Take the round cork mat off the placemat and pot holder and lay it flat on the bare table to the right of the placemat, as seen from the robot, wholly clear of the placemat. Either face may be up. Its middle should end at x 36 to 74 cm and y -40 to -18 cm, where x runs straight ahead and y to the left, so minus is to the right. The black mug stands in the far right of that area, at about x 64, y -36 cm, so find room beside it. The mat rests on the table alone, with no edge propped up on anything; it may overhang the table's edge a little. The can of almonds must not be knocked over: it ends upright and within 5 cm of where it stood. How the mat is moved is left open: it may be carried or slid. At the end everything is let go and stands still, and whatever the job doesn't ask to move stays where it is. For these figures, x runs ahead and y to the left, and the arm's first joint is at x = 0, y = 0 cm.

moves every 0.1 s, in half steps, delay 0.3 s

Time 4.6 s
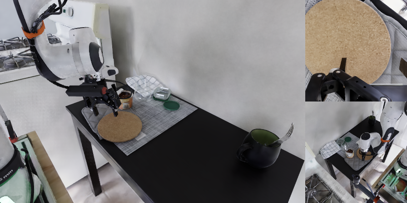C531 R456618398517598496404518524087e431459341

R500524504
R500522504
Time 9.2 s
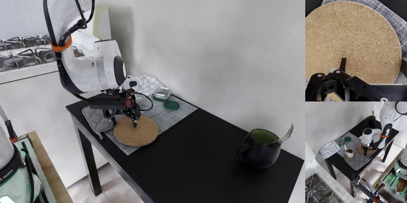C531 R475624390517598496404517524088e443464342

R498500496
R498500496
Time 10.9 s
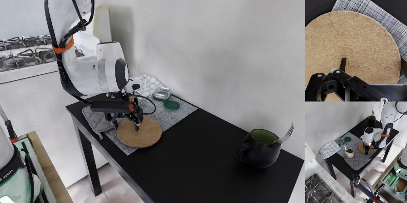C531 R478625386516599495404517524088e444464340

R498514504
R499512506
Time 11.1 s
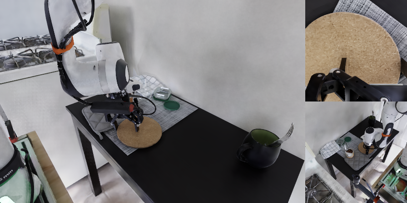C531 R478625385516599496404517523088e444464340

R501508508
R503506510
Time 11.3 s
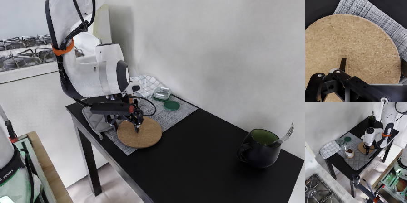C531 R478626384516599496404517523088e445464341

R505506510
R505506510
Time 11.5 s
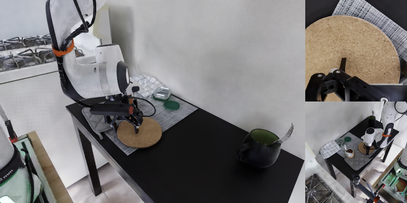C531 R477627384516599495404516523088e445464341

R505506510
R505504508
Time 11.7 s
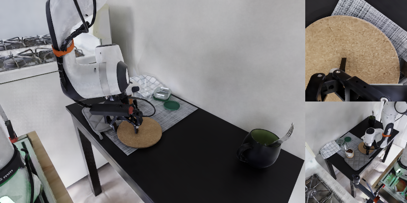C531 R477627384516599496404517523088e445464341

R505504506
hold
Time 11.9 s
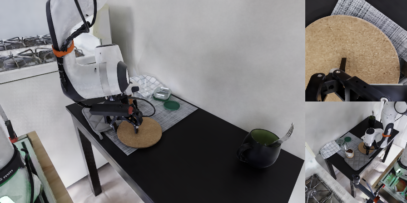C531 R478627385516599496404517524088e445465342

hold
hold
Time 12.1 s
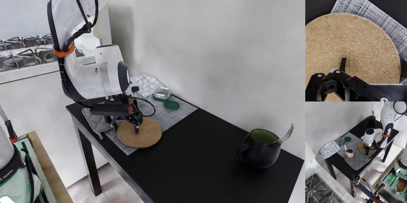C531 R478627385517598496404517524088e445465342

hold
hold
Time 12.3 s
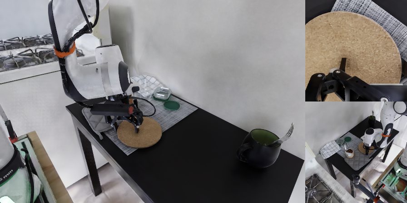C531 R478627385517598496404517524088e445465342

R505500506500482500500
R511502513500468500500
R514502519500454500500
R516502523500448502500
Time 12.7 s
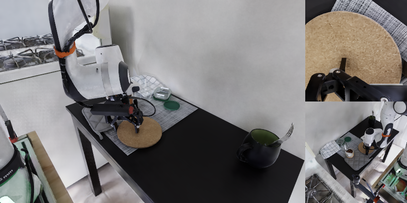C531 R478627386517598496404518523088e445465342

R516502525500446502500
R514506525500444502500
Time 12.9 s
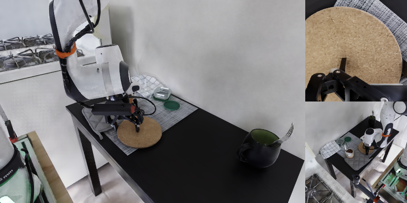C531 R479627387518598498403518513088e446465343

R515508527500444502500
R513512527500444502500
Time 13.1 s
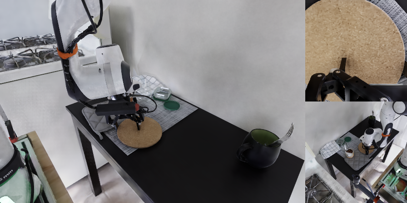C531 R480627389518598500402518501088e447466343

R513510527498444502500
R511510527498444502500
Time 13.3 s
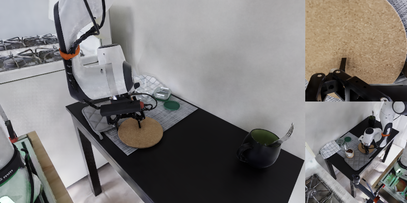C531 R480627391518598503402518488088e448466343

R509510527498444502500
R507508528498444502500
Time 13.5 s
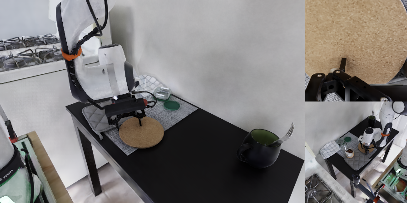C531 R480627393517598505405518475088e449467342

R507508528500444502500
R504506526500444502500
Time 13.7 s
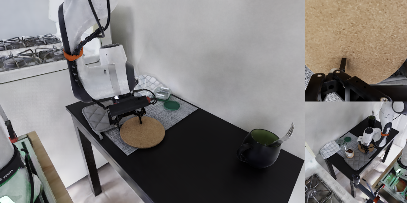C531 R481627395516598507409518462088e450468342

R504508524498444502500
R504508522498444502500
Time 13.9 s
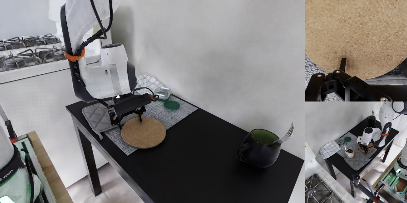C531 R481627397515598509415518450088e451468341

R504506520498444502500
R503504516498446500500
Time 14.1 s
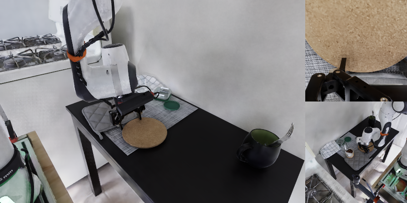C531 R480627399514598511423518439088e453469341

R513504509496458502500
R520500500496468502500
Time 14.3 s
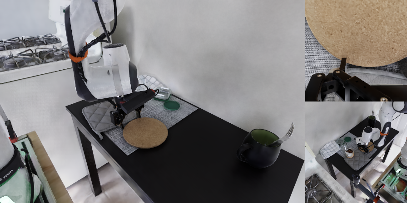C531 R480627401512598513432518429088e455469340

R534502495494474503500
R543504492494474503500
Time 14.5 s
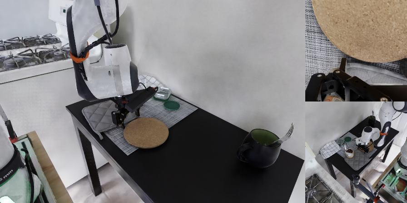C531 R480627402511598515441518422088e456470338

R553504489489478507500
R557510489483480510500
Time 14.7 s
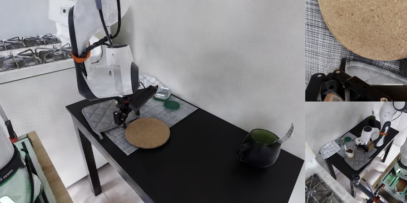C531 R481627403509598515446518418088e458471337

R561516488477488514500
R561520490473494517500
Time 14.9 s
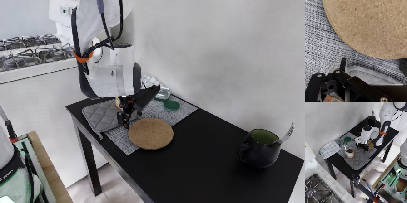C531 R485627402508599514450516415088e460472335

R563520488481502516500
R565520488489510513500
